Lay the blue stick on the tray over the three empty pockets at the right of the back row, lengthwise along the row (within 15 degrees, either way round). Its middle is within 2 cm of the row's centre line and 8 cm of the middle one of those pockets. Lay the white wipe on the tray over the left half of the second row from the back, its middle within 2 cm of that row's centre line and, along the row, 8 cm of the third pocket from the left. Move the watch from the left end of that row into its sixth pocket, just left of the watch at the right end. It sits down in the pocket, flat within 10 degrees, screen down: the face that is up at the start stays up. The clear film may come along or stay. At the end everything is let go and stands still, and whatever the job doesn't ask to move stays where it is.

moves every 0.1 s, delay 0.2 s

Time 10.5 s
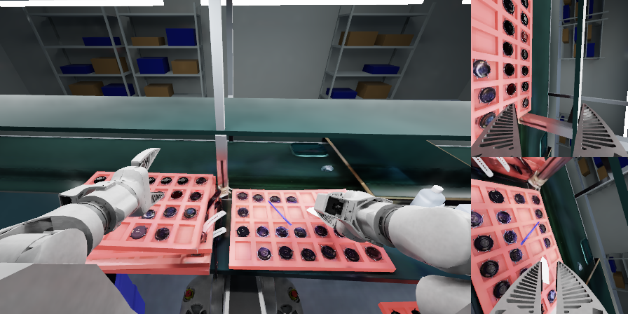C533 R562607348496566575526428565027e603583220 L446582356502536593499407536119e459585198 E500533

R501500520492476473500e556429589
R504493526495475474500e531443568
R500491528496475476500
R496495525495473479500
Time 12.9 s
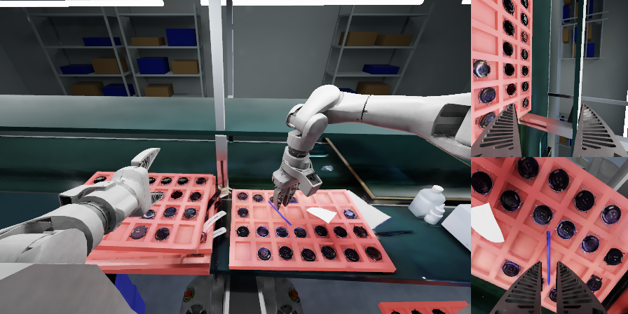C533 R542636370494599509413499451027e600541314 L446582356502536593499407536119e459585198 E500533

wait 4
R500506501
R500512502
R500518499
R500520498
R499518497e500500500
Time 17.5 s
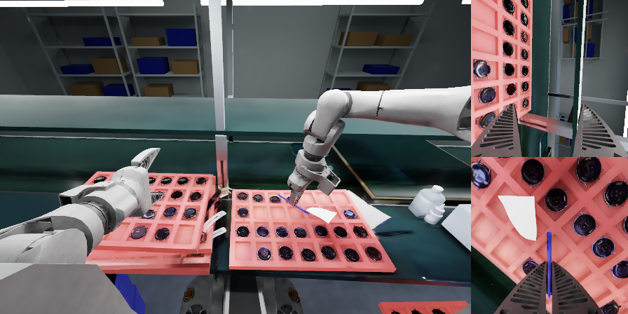C533 R558640377496599516433509426006e608535310 L446582356502536593499407536119e459585198 E500533

R561490523510464495500e539479458
R563490522509462495500e535486456
R554496518508467495500e526495463
R546502515507475496500e517500473
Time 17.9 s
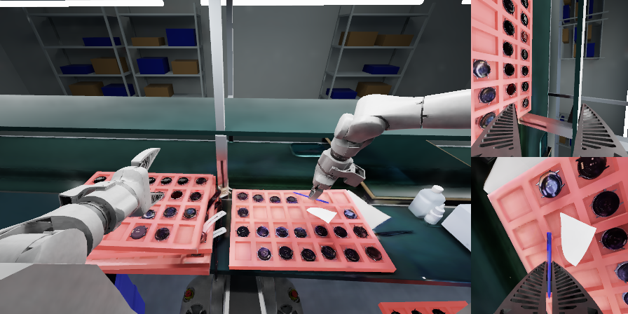C533 R578639386493597525468522408006e621527299 L446582356502536593499407536119e459585198 E500533

R524511507503489499500
R509516504
R503515501
R501510499
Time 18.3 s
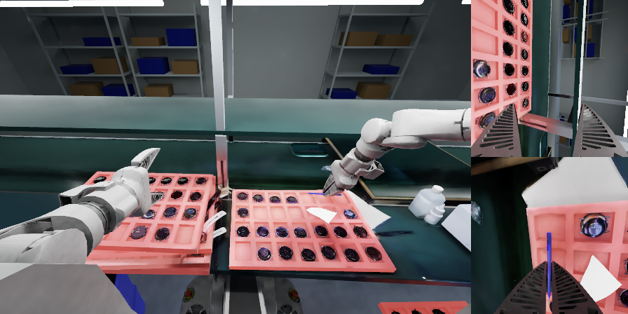C533 R592641390489595530496530405006e627527290 L446582356502536593499407536119e459585198 E500533

R500504500500500500514
R500502500500500500514
R500502500500500500509
hold
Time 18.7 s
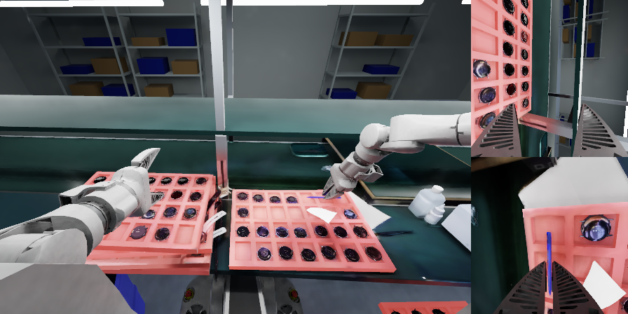C533 R592644390489595530496529405014e626528290 L446582356502536593499407536119e459585198 E500533

hold
hold
hold
hold
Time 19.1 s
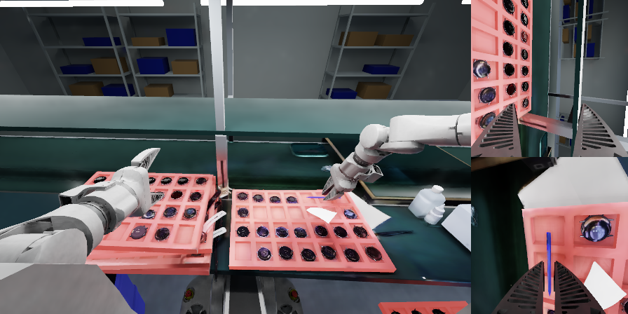C533 R592645390490595530496529404018e626528290 L446582356502536593499407536119e459585198 E500533

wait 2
R500489497
R499479494
R496479485496508499540
R492485478491516498540
R483491470486521498530
R480496466484524498512
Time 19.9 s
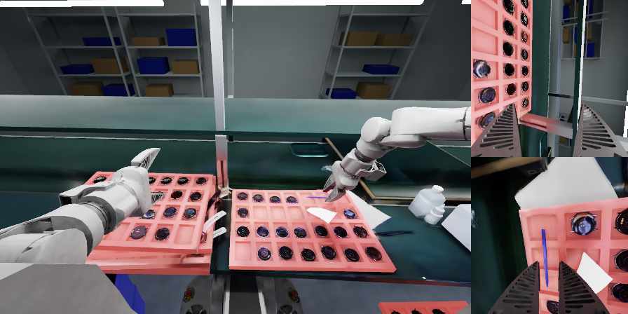C533 R591639386492596526488525404045e626526291 L446582356502536593499407536119e459585198 E500533

R483501468485522497505
R489504474486519497500
R493507482491512498500
R496510488496505498500
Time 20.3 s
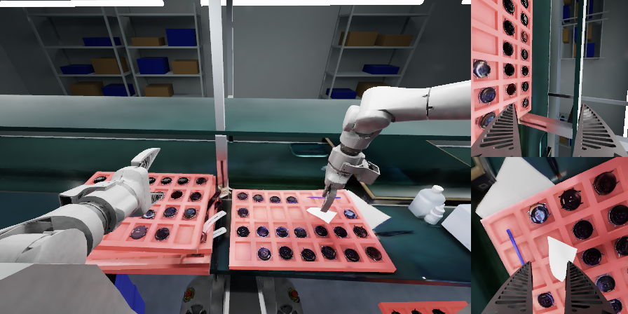C533 R583637373498600507458506409064e619524301 L446582356502536593499407536119e459585198 E500533

R499508493
R500503497
hold
hold
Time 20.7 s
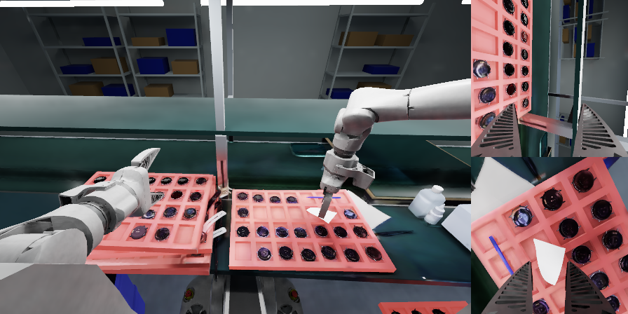C533 R581640369501600501451501413064e616526305 L446582356502536593499407536119e459585198 E500533

hold
R504501498500503500500
R506504496500505501500
R509506495499506501500
R509506495499507500500
R506508497499504500500
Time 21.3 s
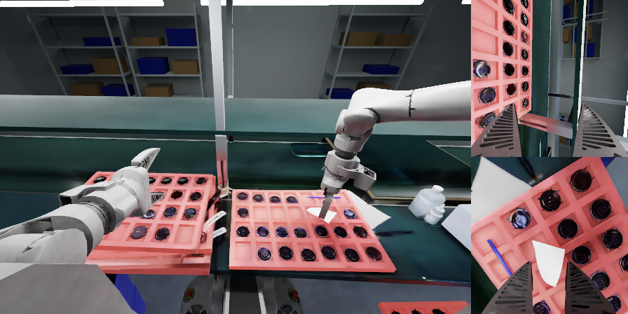C533 R582641369500600501448501415064e616527304 L446582356502536593499407536119e459585198 E500533

R504511497e499498501
R502509499e499496501
R499501505
R500500503
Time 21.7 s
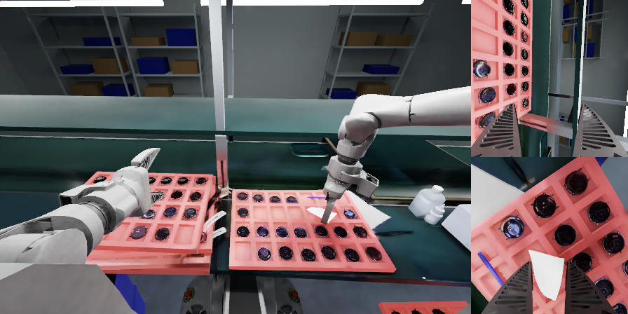C533 R584645366500600499444499417064e616528304 L446582356502536593499407536119e459585198 E500533

R500501501
R501501500501500500495
R500501500500500500495
R500501499500500500495e499496501
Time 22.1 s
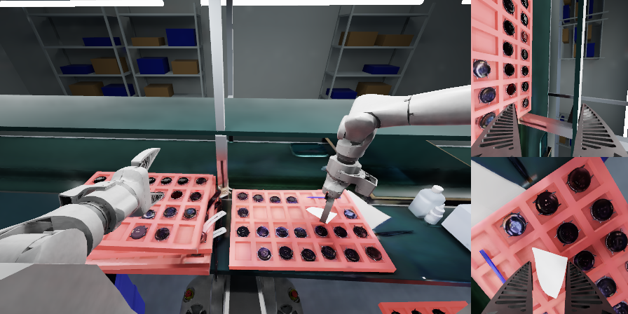C533 R584645368500600500444500417063e616527304 L446582356502536593499407536119e459585198 E500533

R500500499500500500495
R500499500500500500495
R501500501500500499495
R501499501500500500495
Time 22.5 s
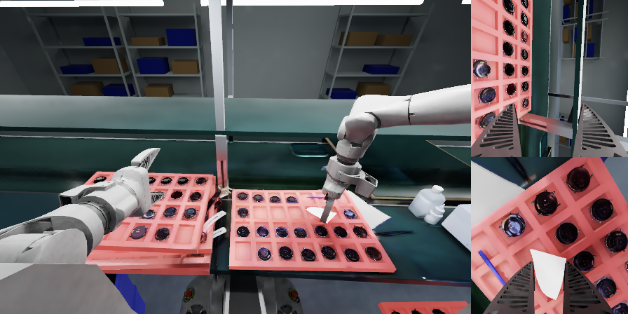C533 R584645367499600500444500417057e616527304 L446582356502536593499407536119e459585198 E500533

R501499501501500500495
R501495501501500500508
R501490501
R501483501
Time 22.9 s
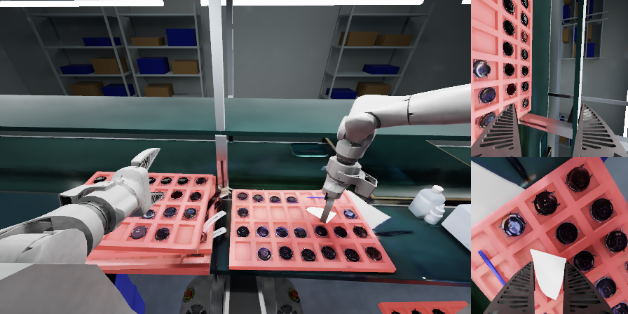C533 R584645367500600500444500417056e616526304 L446582356502536593499407536119e459585198 E500533

R501478500
R502485500
R502494501
R502498500
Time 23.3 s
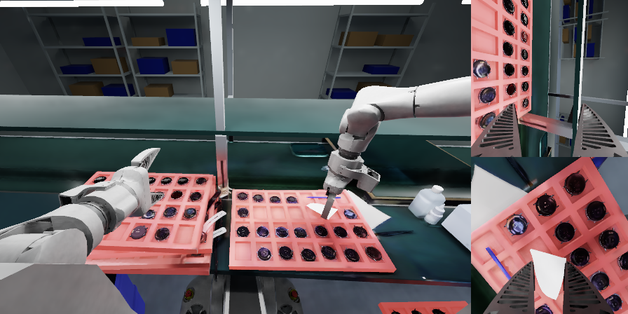C533 R584640368499600501444500417056e617524304 L446582356502536593499407536119e459585198 E500533

R502499500
R502499500
R502499500
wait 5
R490500500500497500500
R479500501500495500500
R461500503500491500500
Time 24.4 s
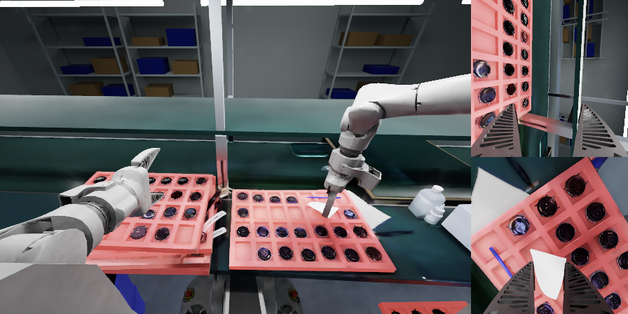C533 R584639368500600501444500417056e616523304 L446582356502536593499407536119e459585198 E500533

R448500503499488500500
R437501503499486500500
R431501503499485500500
R435505502499485501500e460496525
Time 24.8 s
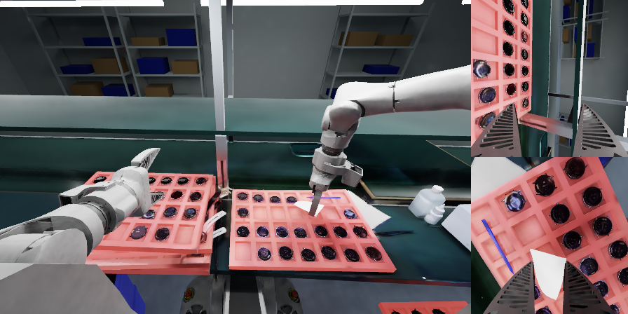C533 R569638369500600501455501411056e609523310 L446582356502536593499407536119e459585198 E500533

R442508502499486501500e461497521
R463513503500492500500
R482519502
R494517499
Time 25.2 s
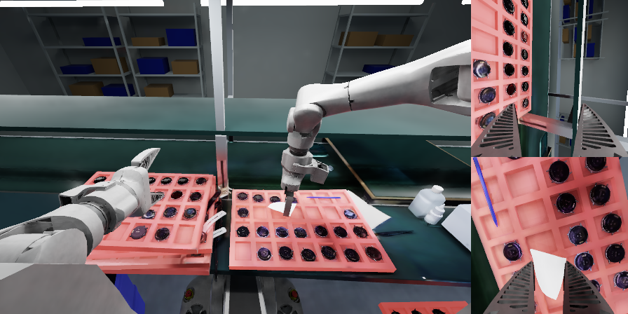C533 R547640370500600500472500404056e596522319 L446582356502536593499407536119e459585198 E500533

R496509500
R497504501500500501514
R497502502500500501513
R497501501500500501508
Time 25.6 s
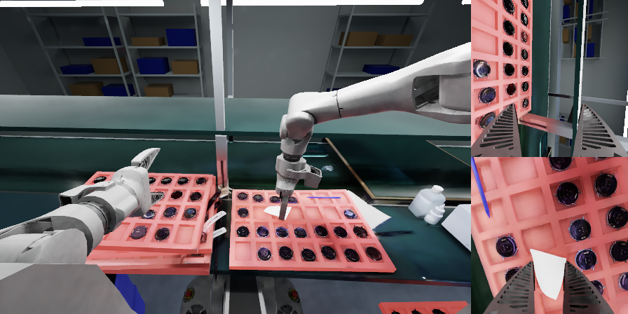C533 R544645370501600500474500404059e593525320 L446582356502536593499407536119e459585198 E500533

R497501500
R498501499
R498501500
R498501500
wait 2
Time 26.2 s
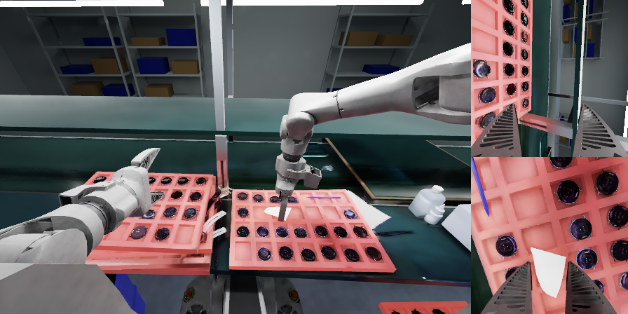C533 R544645370500600499474499404068e593525320 L446582356502536593499407536119e459585198 E500533

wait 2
R498490500
R497481500
R480480501500495500476
R464485501500490500476
R448491504501485500491
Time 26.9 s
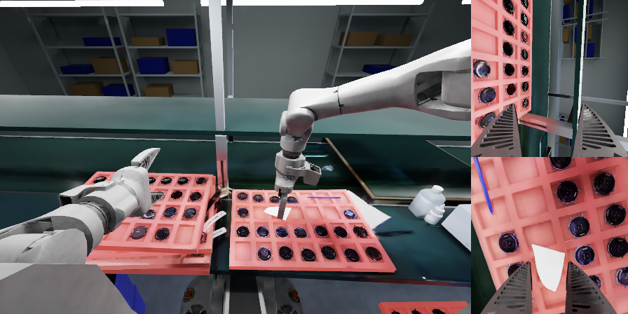C533 R542641370499600499475499403061e591523321 L446582356502536593499407536119e459585198 E500533

R440496505501484500500
R443498504500485499500
R450500501500487499500
R464503500500490500500
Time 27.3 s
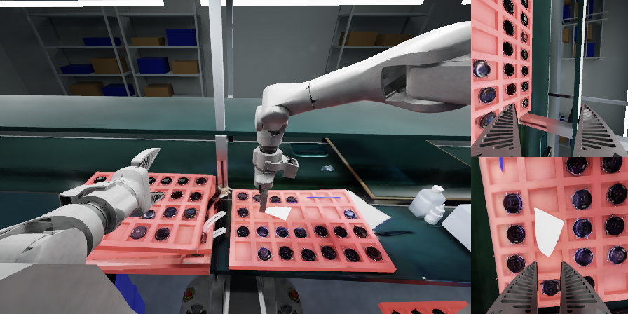C533 R522638372499600500493500400043e579522325 L446582356502536593499407536119e459585198 E500533

R476505499500492500500
R489509499500496499500
R495511499
R500512499e494502500
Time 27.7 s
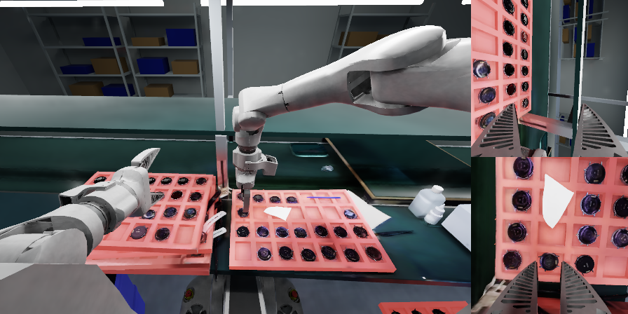C533 R509639372499600500506500400043e568523326 L446582356502536593499407536119e459585198 E500533

R501512499e495501500
R499505501
hold
hold
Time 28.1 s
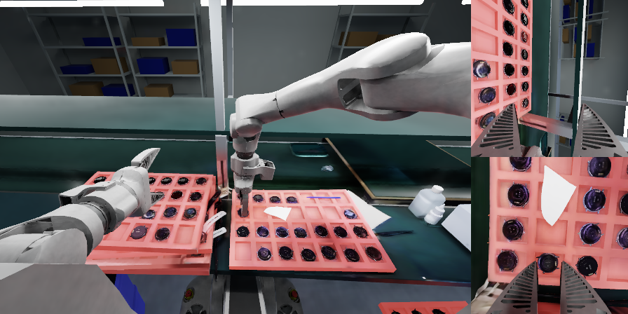C533 R508644372500600500506500400043e565525326 L446582356502536593499407536119e459585198 E500533

R502500499
R502500499
hold
hold
hold
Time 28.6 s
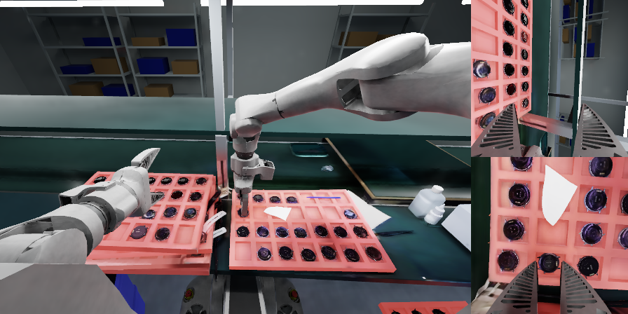C533 R508644372500600500506500400043e565525326 L446582356502536593499407536119e459585198 E500533

R500501500
R499502501
R499503501
R500504499
R501504499
R501504500
R501504500
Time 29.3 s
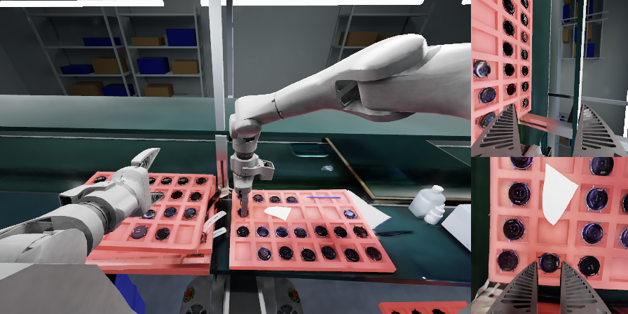C533 R508644372500600500506500400043e564525326 L446582356502536593499407536119e459585198 E500533

R500503500
R500504501
R501505502
R501505502
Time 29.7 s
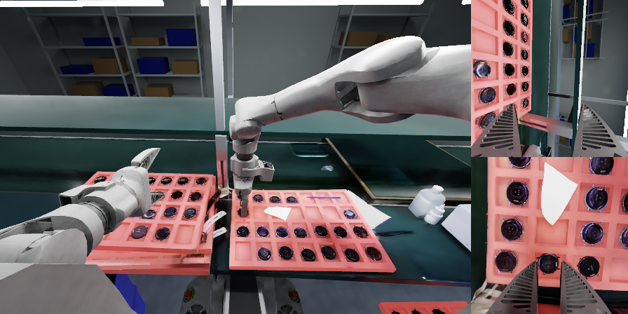C533 R508645372500600500506500400043e564526326 L446582356502536593499407536119e459585198 E500533

R501505502
R501505501
R501505501e497498500
R500503501e496497500
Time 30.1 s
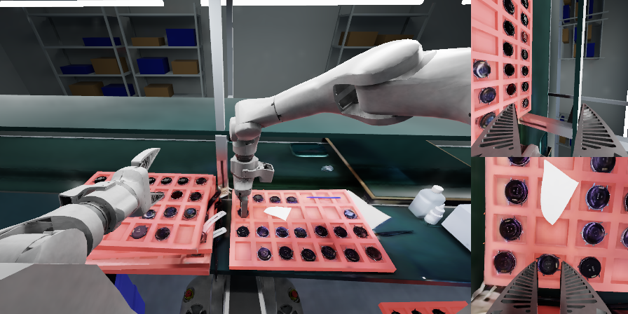C533 R508647372500600499506499400043e564527326 L446582356502536593499407536119e459585198 E500533

R496500501
R497499501
hold
R499500500500500500495
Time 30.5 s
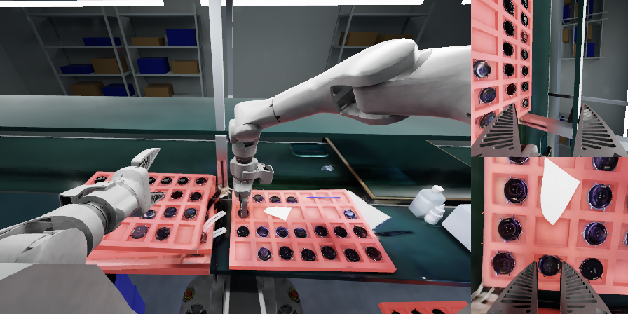C533 R508648372500600500506500400043e563526326 L446582356502536593499407536119e459585198 E500533

R499500500500500500495
R499500500500500500494
R500500500500500500495
R500500500500500500495
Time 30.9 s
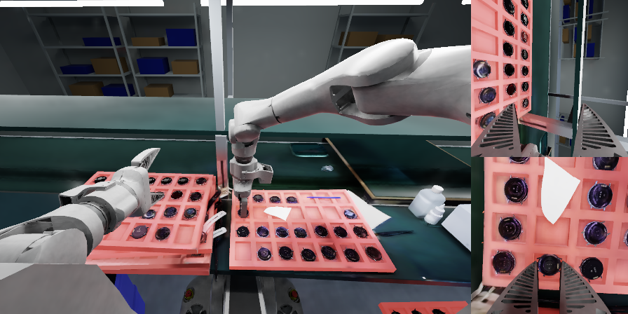C533 R508648372500600500506500400041e563526326 L446582356502536593499407536119e459585198 E500533

R500497500500500500507
R500494500
R500490500
R500489500
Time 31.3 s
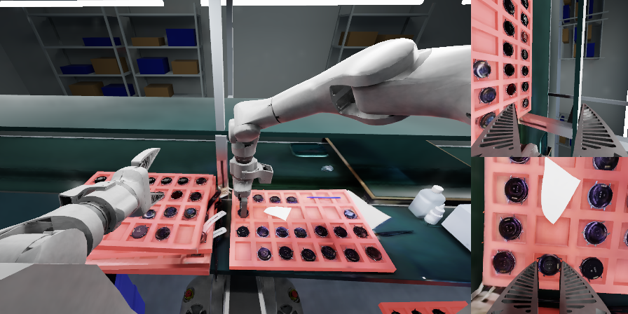C533 R507647372500600500507500400041e563526326 L446582356502536593499407536119e459585198 E500533

R500488500
R500488500
R500488500
R500488500
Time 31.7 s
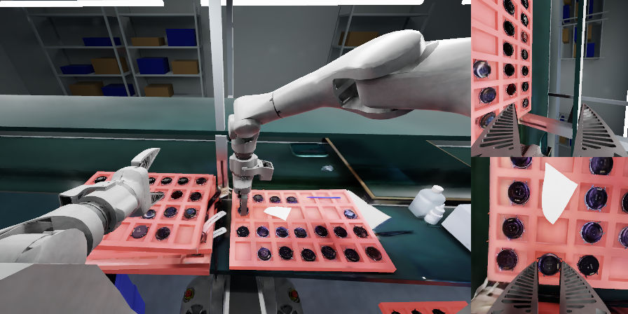C533 R507644372500600500507500400041e563523326 L446582356502536593499407536119e459585198 E500533

R500492500
R500496501
hold
hold
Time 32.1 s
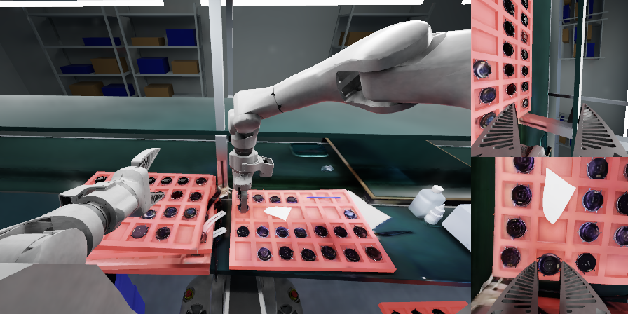C533 R507641372500600500507500400041e564521326 L446582356502536593499407536119e459585198 E500533

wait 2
R509493500
R517487500
R538490501
R556497501
R567499502
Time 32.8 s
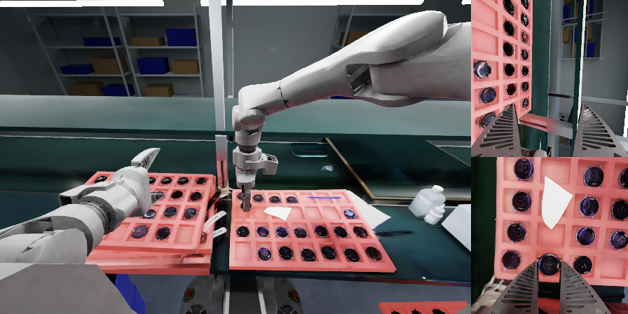C533 R512638372500600499507499400041e569518326 L446582356502536593499407536119e459585198 E500533

R569498502
R570497502
R569497502
R569497501
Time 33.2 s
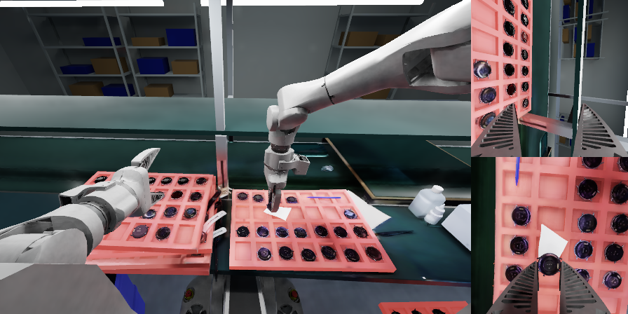C533 R538638371501600499507499400041e589512322 L446582356502536593499407536119e459585198 E500533

R568497500
R567497500
R567497500
R560500500
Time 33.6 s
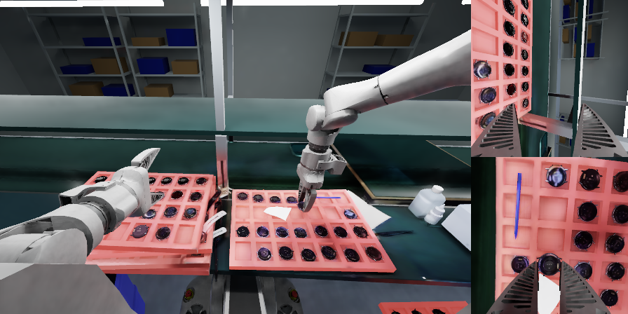C533 R567637371501600499507499400041e606509312 L446582356502536593499407536119e459585198 E500533

R554503502
R533511501e508501492
R514517500e499503501
R501510502
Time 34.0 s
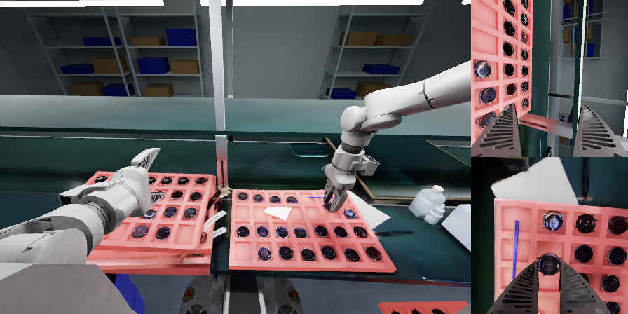C533 R590639371500600499506499400041e616509304 L446582356502536593499407536119e459585198 E500533

R500506499
R500504498
R500503498
R500502498
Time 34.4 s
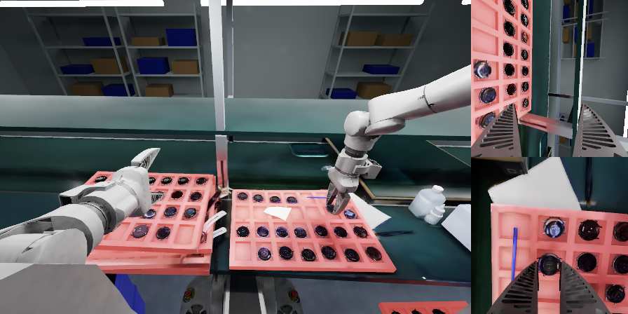C533 R592642372500600500506500400041e616509304 L446582356502536593499407536119e459585198 E500533

R500502498
R500502499
R500502499
hold
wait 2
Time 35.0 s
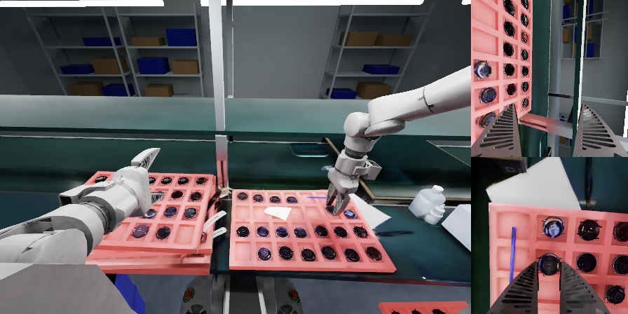C533 R592642371500600500507500400041e616510304 L446582356502536593499407536119e459585198 E500533

R500502500
R500504500
R500503500
R499504500
R499504501
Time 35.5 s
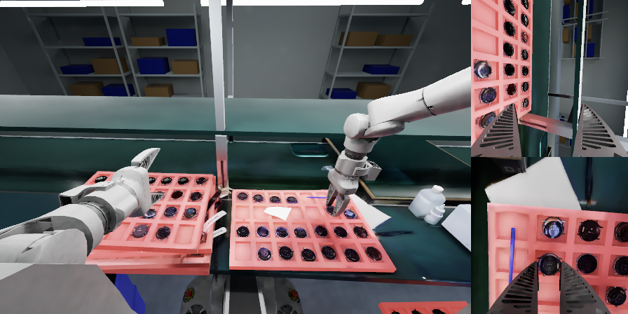C533 R592643371500600500506500400041e616510304 L446582356502536593499407536119e459585198 E500533

R499503500
R498503501e496497504
R498504501e495497504
R500501503
